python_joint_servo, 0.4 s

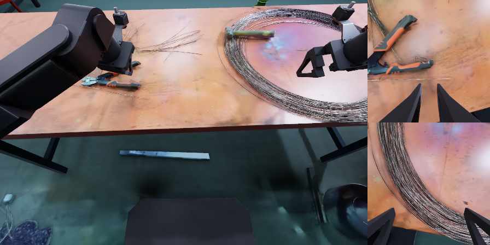R joints -30 51 22 -106 -54 -15 88, 560 -338 118, 40 9 -91, 22 -98 0, 99. L joints 51 -39 -56 107 52 39 -89, 581 187 99, 32 -10 -94, -26 -96 1, 22. Torso joints 120. Base. Camera 219 24 429, 50 0 -87, -1 -100 0
right.servo_j([-0.532, 0.884, 0.378, -1.858, -0.950, -0.261, 1.544])
right.gripper.move(0.099)
left.servo_j([0.892, -0.675, -0.976, 1.869, 0.904, 0.685, -1.552])
left.gripper.move(0.022)
torso.move(0.120)
base.move(0.000, 0.000, 0.000)

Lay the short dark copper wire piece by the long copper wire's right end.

left.gripper.move(0.023)
base.move(0.020, 0.000, 0.000)
